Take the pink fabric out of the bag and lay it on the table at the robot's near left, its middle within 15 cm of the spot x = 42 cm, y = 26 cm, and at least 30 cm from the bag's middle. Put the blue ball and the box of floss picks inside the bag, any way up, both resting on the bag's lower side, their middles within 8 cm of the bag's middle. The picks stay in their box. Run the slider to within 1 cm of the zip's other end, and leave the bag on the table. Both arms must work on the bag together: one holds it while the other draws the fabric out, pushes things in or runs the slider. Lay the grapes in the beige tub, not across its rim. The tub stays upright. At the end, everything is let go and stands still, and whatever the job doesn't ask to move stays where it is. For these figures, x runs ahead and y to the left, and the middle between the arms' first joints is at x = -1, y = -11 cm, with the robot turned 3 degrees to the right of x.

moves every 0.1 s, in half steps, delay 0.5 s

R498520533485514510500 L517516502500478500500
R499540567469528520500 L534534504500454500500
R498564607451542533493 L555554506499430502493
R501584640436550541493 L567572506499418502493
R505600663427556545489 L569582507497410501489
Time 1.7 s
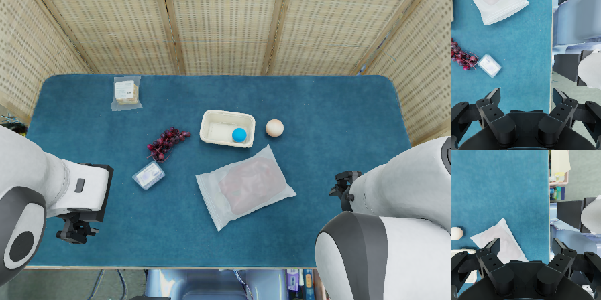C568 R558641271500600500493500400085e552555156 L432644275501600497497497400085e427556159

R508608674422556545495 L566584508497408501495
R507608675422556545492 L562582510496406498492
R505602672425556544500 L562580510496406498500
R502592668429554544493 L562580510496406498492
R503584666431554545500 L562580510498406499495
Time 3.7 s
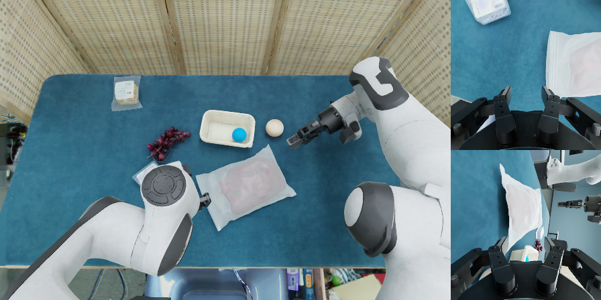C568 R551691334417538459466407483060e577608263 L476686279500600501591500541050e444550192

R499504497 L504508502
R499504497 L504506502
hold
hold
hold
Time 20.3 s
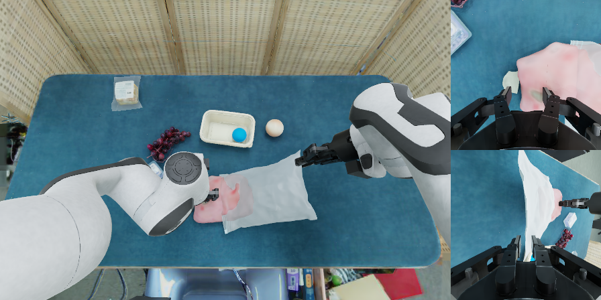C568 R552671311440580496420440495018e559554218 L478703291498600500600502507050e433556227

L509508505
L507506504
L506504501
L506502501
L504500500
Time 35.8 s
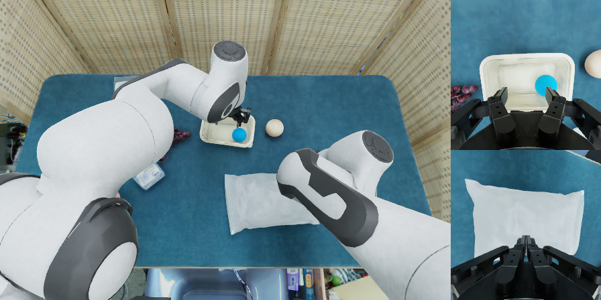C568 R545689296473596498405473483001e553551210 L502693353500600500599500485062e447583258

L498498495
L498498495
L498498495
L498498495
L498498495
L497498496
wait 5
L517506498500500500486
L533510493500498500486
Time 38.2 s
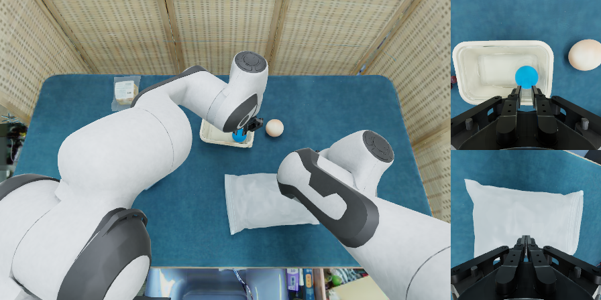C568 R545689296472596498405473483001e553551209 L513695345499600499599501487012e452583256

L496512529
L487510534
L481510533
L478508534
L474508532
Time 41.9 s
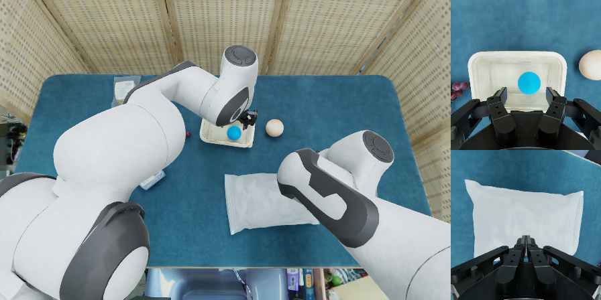C568 R545689296472596498405472483001e553551209 L507695351499600500599501488064e450584258

L499504502
L499504502
L499504502
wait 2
L500500504
L500498504
hold
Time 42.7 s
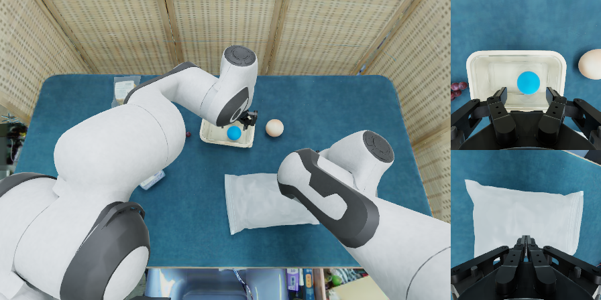C568 R545689296472596498405473483001e553551209 L507695351500600499599500488064e450584258

hold
hold
hold
hold
R503520495498500499499 L501522498
R507540490496500498499 L503542499
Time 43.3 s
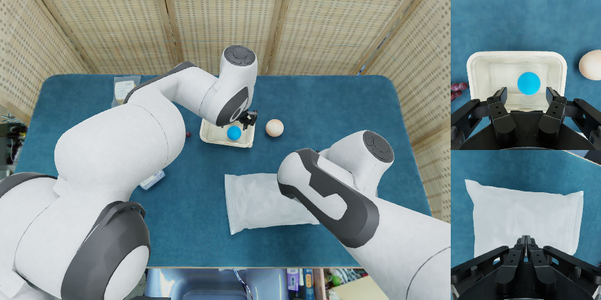C568 R545689296472596498405473483001e553551209 L507695351500600499599500488064e450585258

R506540492 L503540499
R506546497 L502548501
R504546502 L504544502
R503540506 L503532504
R501540507 L503528504
R500536509 L504524505
R498534508 L502520505
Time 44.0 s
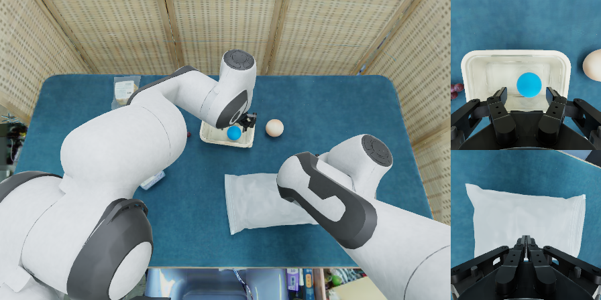C568 R546692293473596497405473482001e553552210 L507701351500600498599500488064e451586259

R497532510 L502520505
R495534509 L502512505
R495536509 L502506505
R494538508 L503502504
R495540506 L503500504
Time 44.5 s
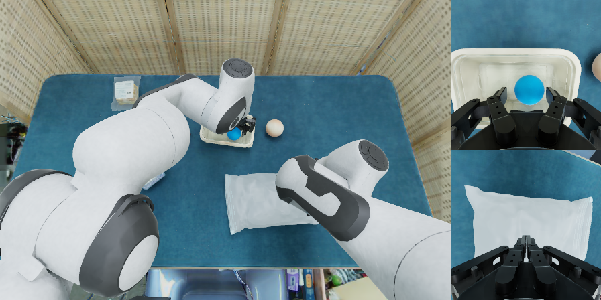C568 R547696293473596497405473483001e553552213 L507707350500600498599500488064e452589261

R495540506 L503498504
R495538506
R495536506
R495536506
R495536506
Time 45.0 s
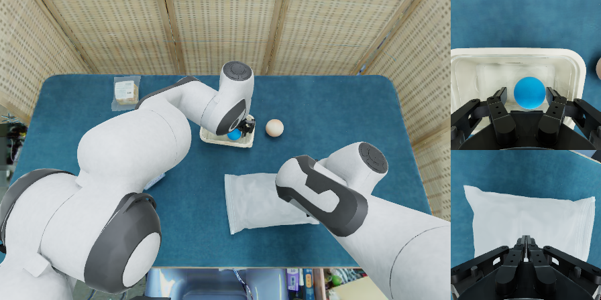C568 R547697293473596497405473483001e553553214 L507708351500600498599499488064e452591261

R495536506
R495534506
R495534506
R495534506 L497500501502500501460
R495534506 L497500501502500501460
R495534506 L498500499500500500460
R495534506 L498500499500498500460
R495534506 L499500497500498500460
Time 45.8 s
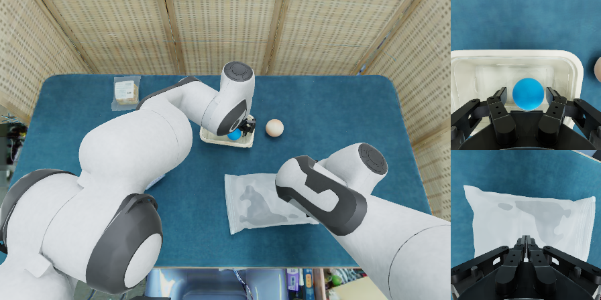C568 R547698293473596498405473483001e553553215 L507708351500600499599500488063e452591261

R495534506 L499500497500498500460
R495534506 L499500497500498500460
R495534506
R495534506
R495534506
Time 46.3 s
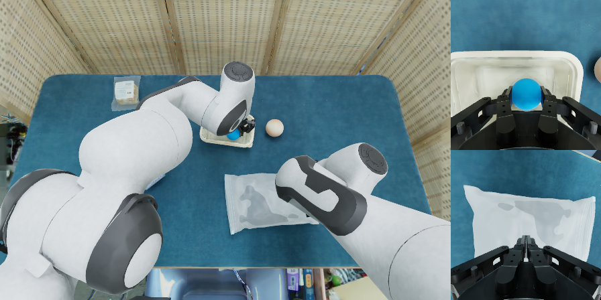C568 R547698293473596498405473483001e553553215 L507708351500600500599500488041e452591261

R495534506
R495534506 L499466497
R495534506 L499430497
R495534506 L495388488500502500490
R495534506 L491356475498504499490
R495534506 L482378443508526489490
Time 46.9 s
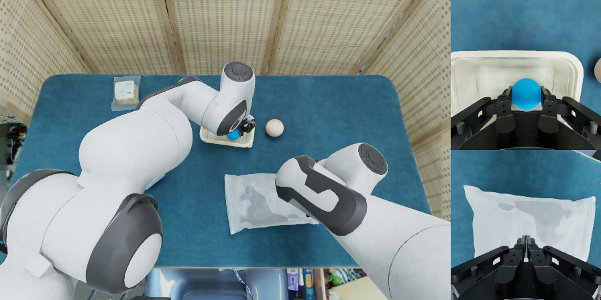C568 R547698293473596498405473483001e553553215 L507708351500600500599500488041e452589260

R495534506 L476414413517550475490
R495534506 L462460383524568467490
R495534506 L448492362526574464490
R495534506 L438502355530574464490
R495534506 L438502357532574465490
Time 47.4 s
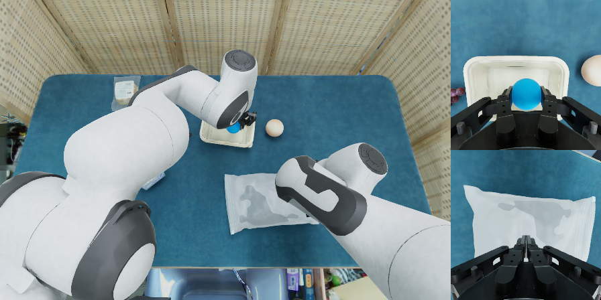C568 R547698293473596498405473483001e553553215 L507693353500600504599501486041e449582256

R495534506 L442498370532570469490
R495534506 L454494403526554480490
R495534506 L459494415526552480490
R495534506 L473492443520538483490
R495534506 L477494432524548476490
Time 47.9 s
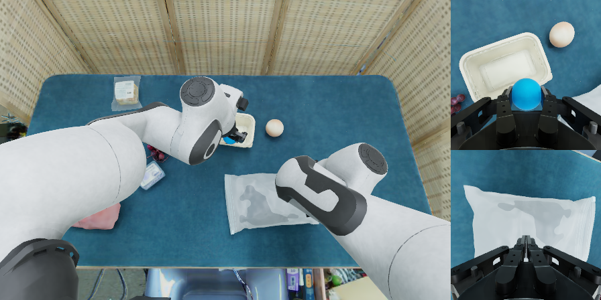C568 R547698293473596498405473483001e553553215 L503689334529594517581485444041e435567244

R495534506 L477498418528558467490
R495534506 L479504406533568459490
R495534506 L480506404536574453490
R495534506 L497512415531558449490
R495534506 L514516426525542448490
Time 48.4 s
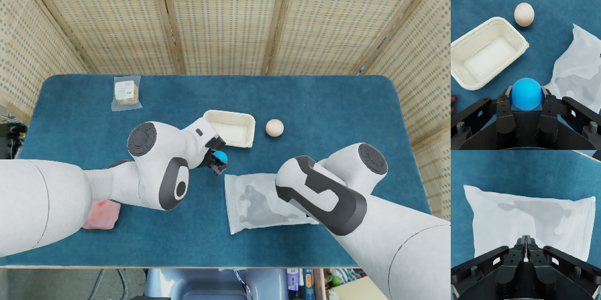C568 R547698293473596498405473483001e553553215 L495688317544588519557489419041e414564238

R495534506 L533528438519522451490
R495534506 L540544442513512457490
R495534506 L540554449511506463490
R495534506 L538560454509504466490
R495534506 L531542476506502476490
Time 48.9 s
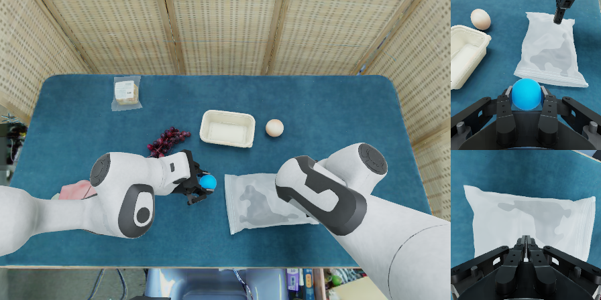C568 R547698293473596498405473483001e553553215 L488693299565575511520497402041e386577238

R495534506 L524522492505502482490
R495534506 L515506506506502489490
R495534506 L506500514506502497490
R495534506 L500502518507502499490
R495534506 L497502519507502499490
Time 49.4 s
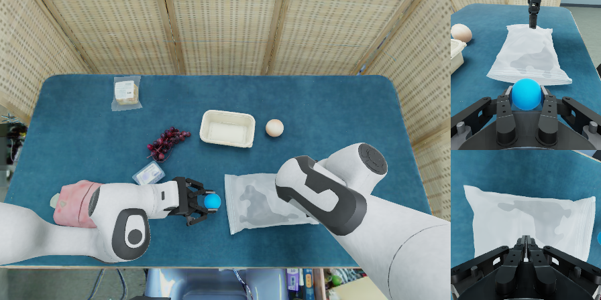C568 R547698293473596498405473483001e553553215 L493703288579560511515498401041e369599241

R495534506 L499502515
R495534506 L502502510
R495534506 L504502505
R495534506 L504502500
R495534506 L505502498
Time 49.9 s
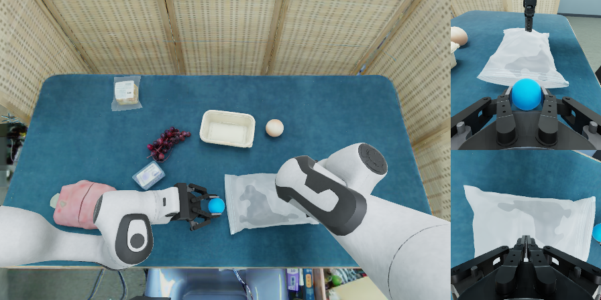C568 R547698293473596498405473483001e553553215 L494703288582557512515499401041e367607242

R495534506 L504502497
R495534506 L502502496
R495534506 L499504497
R495534506 L498504499
R495534506 L498502499
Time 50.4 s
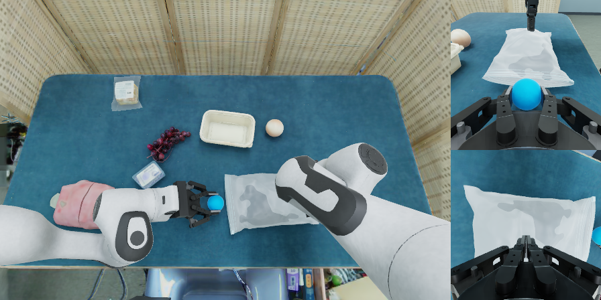C568 R547698293473596498405473483001e553553215 L494703289582556512515501401041e366607242

R495534506
R495534506
R495534506
R495534506 L512512499500500496490
R495534506 L524522501501500489490
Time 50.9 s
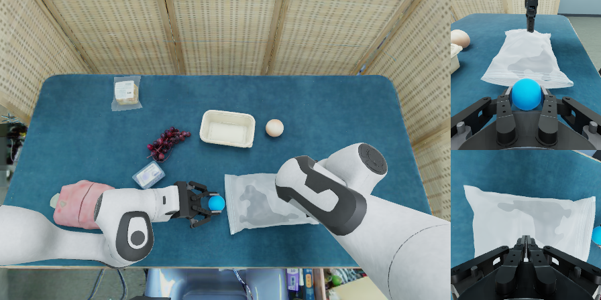C568 R547698293473596498405473483001e553553215 L495704288582556512514500401041e366610243

R495534506 L538526502501500485490
R495534506 L548524507502498483490
R495534506 L553514510502498483490
R495534506 L553506514504496484490
R495534506 L550500517505496487490
R495534506 L545498517504496488490
R495534506 L543498518506496489490
R495534506 L541498517505496491490
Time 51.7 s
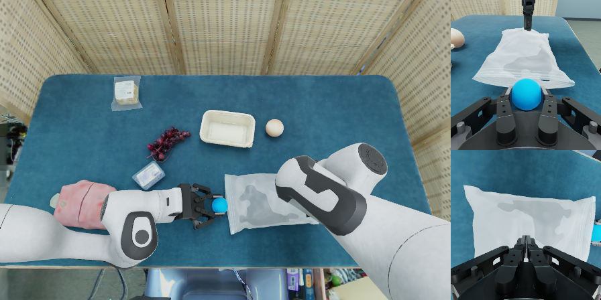C568 R547698293473596498405473483001e553553215 L499708287585551510513499401041e366617245

R495534506 L541498517505494491490
R495534506 L543498518505494491490
R495534506 L530498516505496491520
R495534506 L518498514504496493520
R495534506 L507496513505496496520
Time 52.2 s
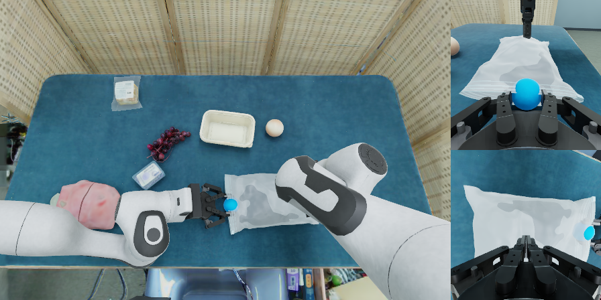C568 R547698293473596498405473483001e553553215 L508708289589545510512498401041e368627249

R495532506 L503494511504496497515
R495532506 L477490506504496502500
R495532506 L450488501502496505500
R495532506 L423482496501496512500
R495532506 L402476489500498518500
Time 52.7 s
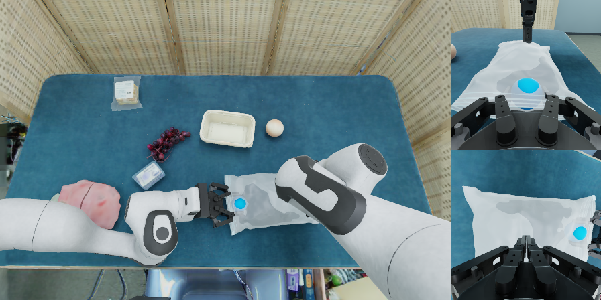C568 R547698293473596498405473483001e553553215 L513709290590542511513498401058e370633251

R495532506 L389442478496500538500
R495532506 L385410474491502561500
R495532506 L375392475483500579500
R495532506 L365398472477498596500e667082366
R495532506 L331442481468484603507e696124341
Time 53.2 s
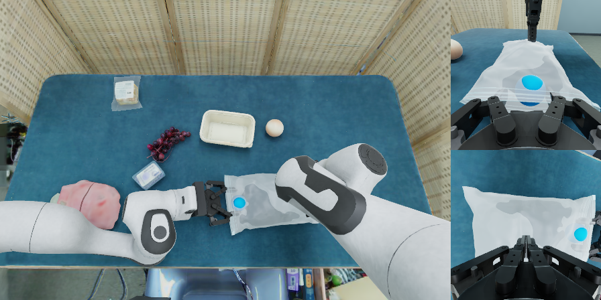C568 R547698293473596498405473483001e553553215 L506708292589543514516500401062e369623247

R495532506 L298488493461466604507
R495532506 L273528507460452599512
R495532506 L266542520461444588505
R495532506 L277536530464442578510
R495532506 L292524540465440572506
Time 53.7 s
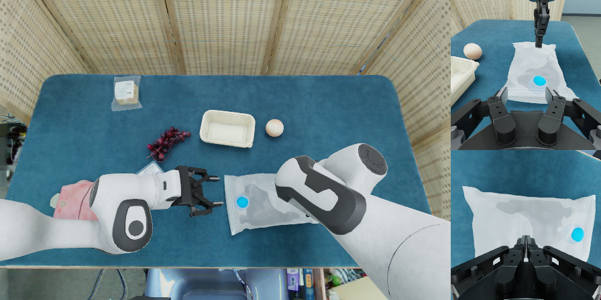C568 R547698293473596498405473483001e553553215 L493686296575565512516500401062e375590235

R495532506 L328520534468446565511
R495532506 L372516525476456555506
R495532506 L395512524480460551505e592490523
R495532506 L418506518484466544500e543500521
R495532506 L438522510490474528500
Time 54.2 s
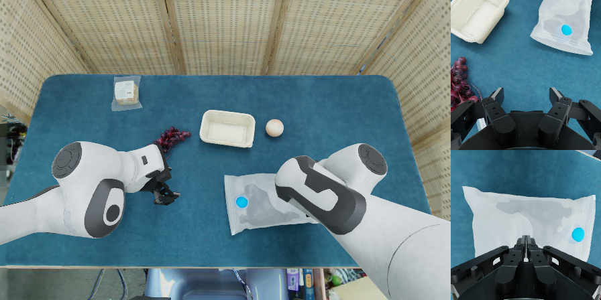C568 R547698293473596498405473483001e553553215 L455687303532594510544494410079e403556216

R495532506 L452544504493482514500
R495532506 L472544497495488504500
R495532506 L491538491495490497500
R495532506 L505522494496492495500
R495532506 L505510498498492499500
